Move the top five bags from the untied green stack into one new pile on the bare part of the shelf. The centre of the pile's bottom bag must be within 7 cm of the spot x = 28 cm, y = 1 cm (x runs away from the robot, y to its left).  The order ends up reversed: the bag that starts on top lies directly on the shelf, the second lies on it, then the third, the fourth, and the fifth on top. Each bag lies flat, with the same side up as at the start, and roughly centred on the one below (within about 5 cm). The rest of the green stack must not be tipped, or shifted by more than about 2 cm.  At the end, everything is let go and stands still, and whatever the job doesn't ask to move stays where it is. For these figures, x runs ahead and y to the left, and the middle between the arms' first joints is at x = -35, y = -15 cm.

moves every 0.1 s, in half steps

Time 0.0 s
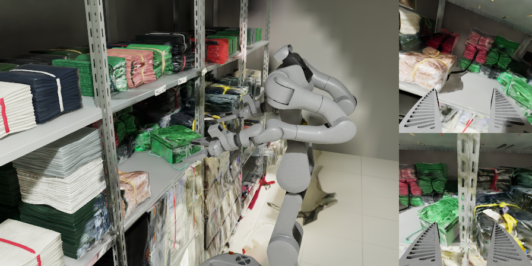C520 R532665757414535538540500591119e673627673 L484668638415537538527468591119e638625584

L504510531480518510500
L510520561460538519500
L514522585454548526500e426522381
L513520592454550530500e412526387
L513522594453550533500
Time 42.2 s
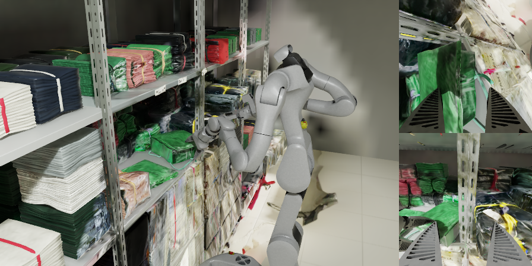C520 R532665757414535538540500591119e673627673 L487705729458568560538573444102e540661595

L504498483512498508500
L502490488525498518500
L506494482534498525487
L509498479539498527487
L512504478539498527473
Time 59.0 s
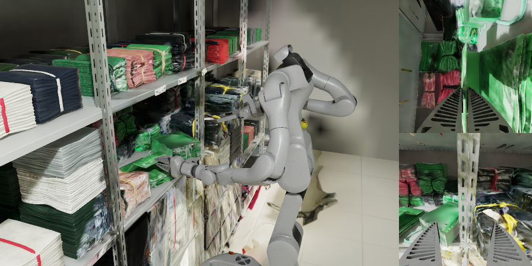C520 R532665757414535538540500591119e673627673 L445696673421509561507600494010e556649560

L550572468484500478491
L531560481485500480491
L519550488489500483491
L510528494494500492491
L505512496
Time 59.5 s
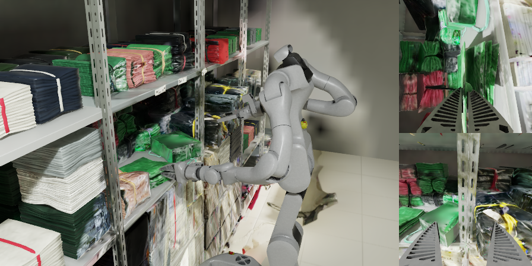C520 R532665757414535538540500591119e673627673 L450706670423523559518597485010e558646557

L504508498
L506508498
L504506498
L504508498
L504506498
L504504498
L502504499
hold
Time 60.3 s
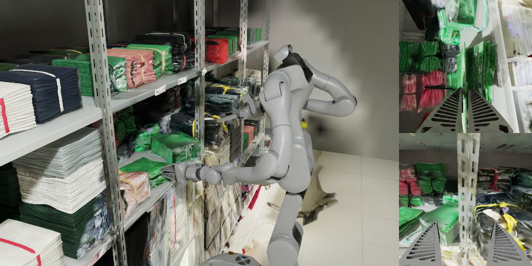C520 R532665757414535538540500591119e673627673 L451707669423524559519597485010e558646556

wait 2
L500498500500500500515
L500494500500500500515
L515490489500500500517
L527486478500500500508
L548486465499500498508
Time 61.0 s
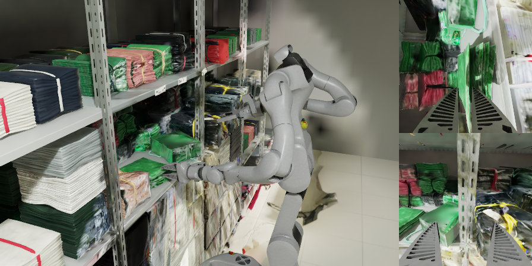C520 R532665757414535538540500591119e673627673 L454705667423524559519597485027e561643553

L560484457500500500506
L564476456500500500527
L562468457499500498525
L555458466499502498540
L551458472499502498529
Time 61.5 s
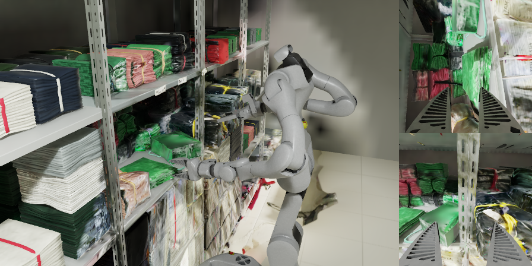C520 R532665757414535538540500591119e673627673 L466696657423524559518597485070e568631544

L539466479499502498540
L531474485501500497540
L517484493501500497531
L508494499500500500514
L501498502500500500505
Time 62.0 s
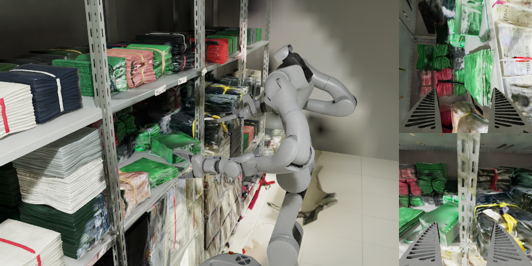C520 R532665757414535538540500591119e673627673 L471691654423524559520597485117e571625540

hold
L498496501
L498496501
L500496500
hold
hold
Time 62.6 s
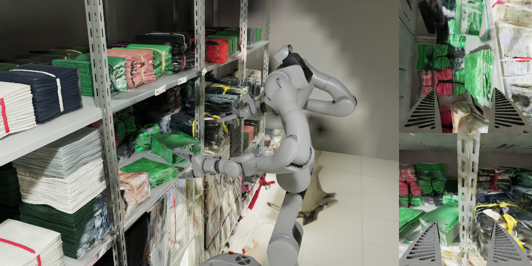C520 R532665757414535538540500591119e673627673 L471691654423524559519597485118e571625540

hold
hold
hold
hold
hold
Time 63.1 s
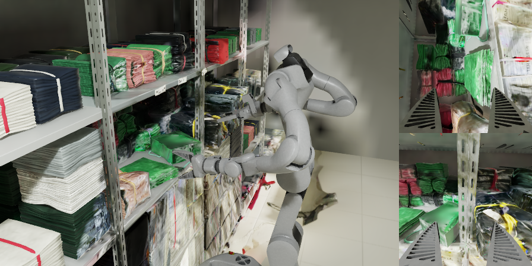C520 R532665757414535538540500591119e673627673 L471691654423525559520597485118e571625540

hold
hold
hold
hold
hold
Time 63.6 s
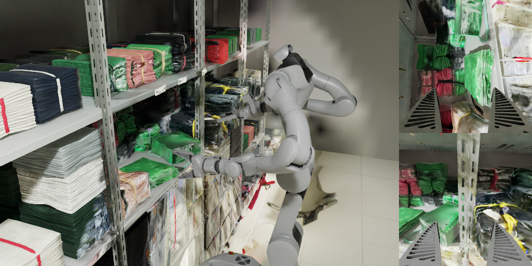C520 R532665757414535538540500591119e673627673 L471691654423524559520597485118e571625540

hold
hold
hold
hold
hold
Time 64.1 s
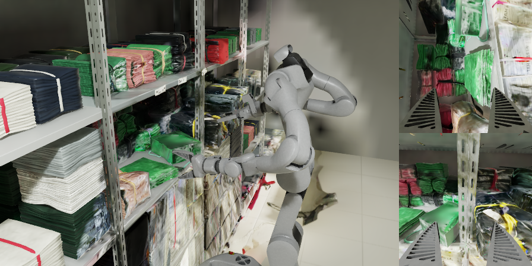C520 R532665757414535538540500591119e673627673 L471691654423524559520597485118e571625540

done
